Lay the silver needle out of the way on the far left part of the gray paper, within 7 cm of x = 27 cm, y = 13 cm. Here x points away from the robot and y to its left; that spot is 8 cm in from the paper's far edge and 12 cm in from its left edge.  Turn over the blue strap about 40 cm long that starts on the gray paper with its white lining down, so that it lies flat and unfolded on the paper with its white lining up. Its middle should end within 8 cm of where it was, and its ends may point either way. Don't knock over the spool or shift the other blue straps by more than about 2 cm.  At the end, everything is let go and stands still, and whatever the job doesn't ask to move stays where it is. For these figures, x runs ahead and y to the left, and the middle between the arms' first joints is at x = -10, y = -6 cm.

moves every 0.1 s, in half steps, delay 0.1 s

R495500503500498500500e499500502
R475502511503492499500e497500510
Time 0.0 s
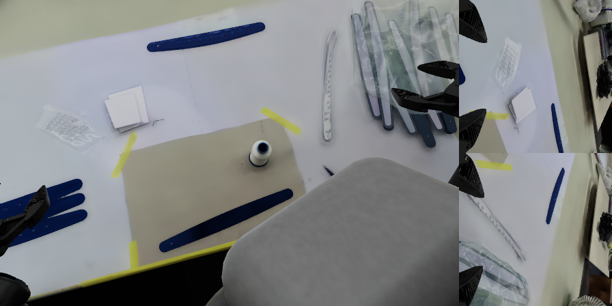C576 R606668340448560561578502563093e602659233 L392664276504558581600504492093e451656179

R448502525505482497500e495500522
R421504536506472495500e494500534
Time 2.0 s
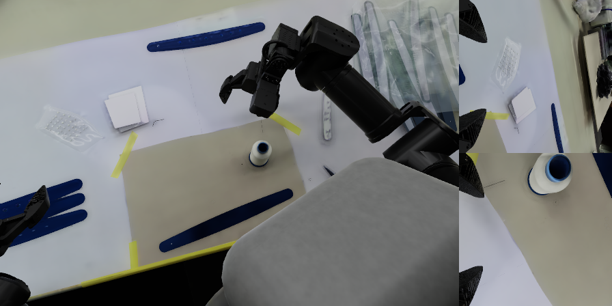C576 R511700328472595485406476522093e591641284 L392664276504558581600504492093e451656179

R566554490507464471500e498472527
R564542495506468475500e497476522
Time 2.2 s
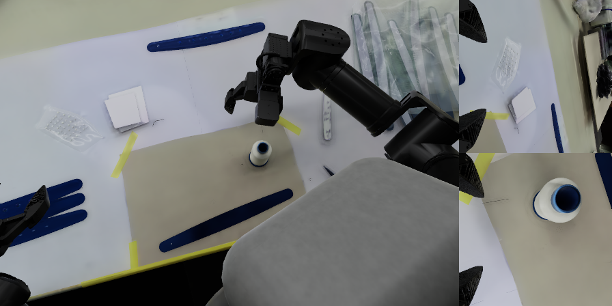C576 R517707326485598485401486506093e590638287 L392664276504558581600504492093e451656179

R556532501505476478500e498480518
R545522504503484484500e500484515
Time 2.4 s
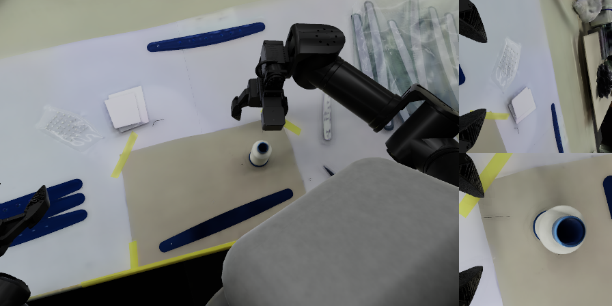C576 R523711325494599485400494496093e590635289 L392664276504558581600504492093e451656179

R529512503501490490500e499490508
R512506502e501496504
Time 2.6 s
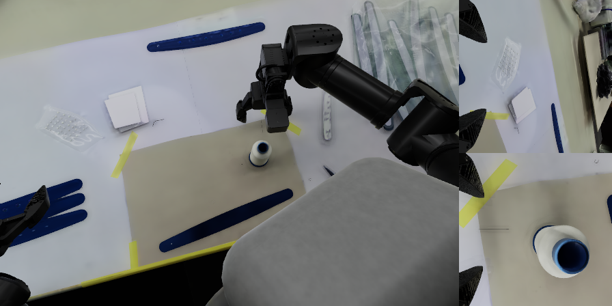C576 R527713325500599486400499490093e590634290 L392664276504558581600504492093e451656179

hold
hold
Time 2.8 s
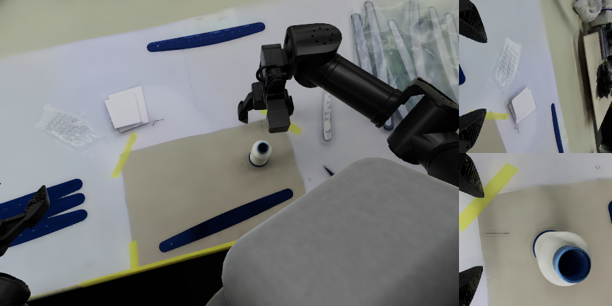C576 R528713325502599486401500489093e590634291 L392664276504558581600504492093e451656179

hold
hold
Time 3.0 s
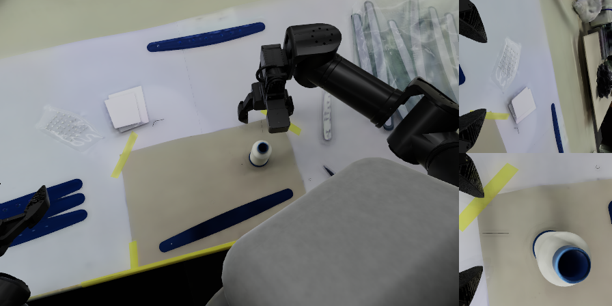C576 R528713325502599486401500489093e590634291 L392664276504558581600504492093e451656179

R500502500500500500460
R500504500500500500460
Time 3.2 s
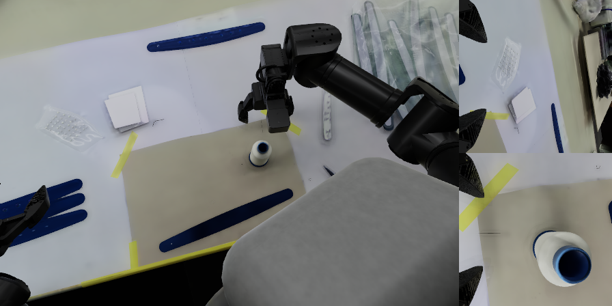C576 R528713325502599486401500489091e590634291 L392664276504558581600504492093e451656179

R500504500500500500460
R498504499500500500460
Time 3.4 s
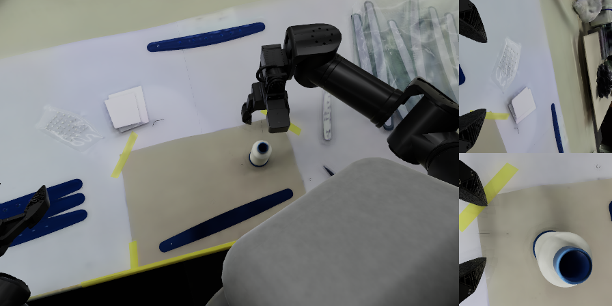C576 R528714325502599486401500490065e590634291 L392664276504558581600504492093e451656179

R496504499499500502460e505486510
R498506499499500502466e507484513
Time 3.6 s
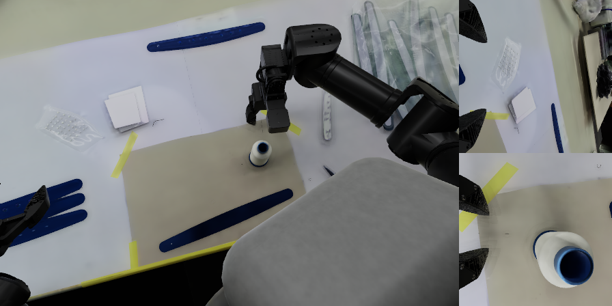C576 R527714325501599486401499490041e590633291 L392664276504558581600504492093e451656179

R505504504503500499479
R502504501501500498491
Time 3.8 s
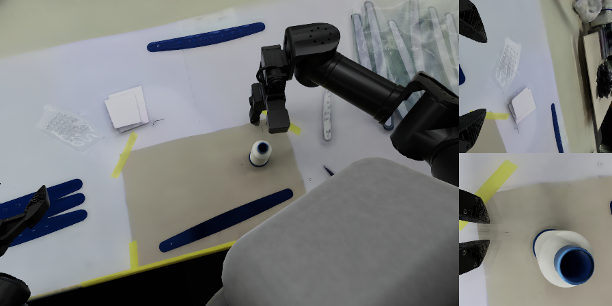C576 R527715325501599486401499490020e591632292 L392664276504558581600504492093e451656179

R500506500
R500510500
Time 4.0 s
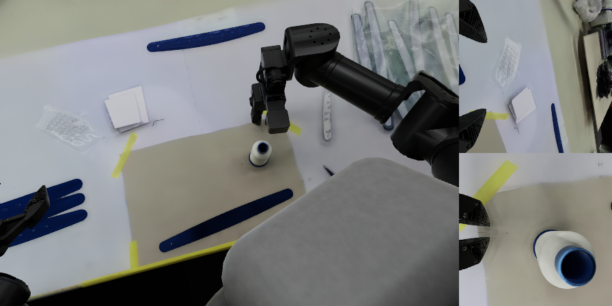C576 R528715325501599486401500490015e590632292 L392664276504558581600504492093e451656179

R498510499
R498510499
